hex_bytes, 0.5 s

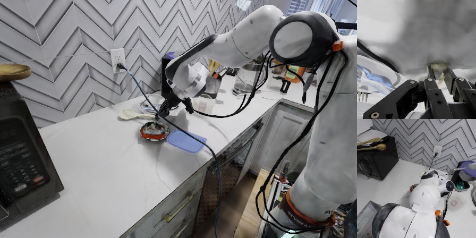R -77 489 758, -60 80 -2, 3 -1 -100, 20. Camera 504, 4 55 84, 100 -7 0

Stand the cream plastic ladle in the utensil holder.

87E8394D083B7CD834FFF
